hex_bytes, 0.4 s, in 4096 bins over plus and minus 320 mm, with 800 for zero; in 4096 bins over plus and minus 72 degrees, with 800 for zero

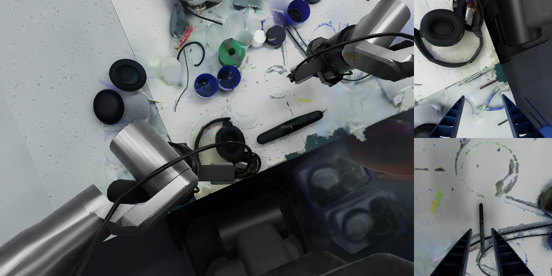R 357 805 188, 0 100 0, -47 0 88, 30. L -3 680 -97, 17 97 -18, 3 -18 -98, 60. Camera 843, 7 100 -1, 100 -7 0

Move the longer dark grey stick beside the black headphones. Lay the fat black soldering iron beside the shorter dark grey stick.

7FF8007FD800800800B339C767C9548EB871779683
